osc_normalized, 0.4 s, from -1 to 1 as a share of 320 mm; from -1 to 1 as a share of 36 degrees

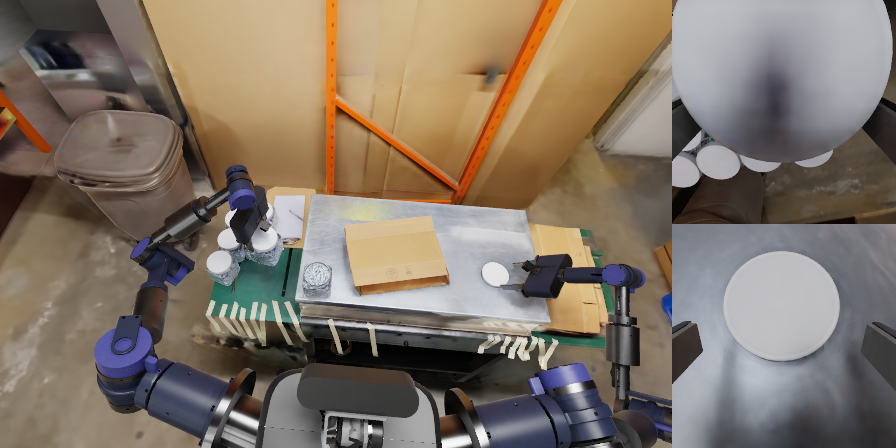R 481 -531 223, 31 49 -81, 84 -54 0, 90. L 507 322 302, -1 -1 -100, -96 27 0, 89. Camera -89 31 1360, 53 3 -85, 9 -100 2

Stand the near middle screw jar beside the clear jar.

[0.000, 0.000, 0.000, 0.000, 0.000, 0.000, -1.00, 0.044, -0.439, -0.007, 0.022, 0.006, 0.241, -0.07]
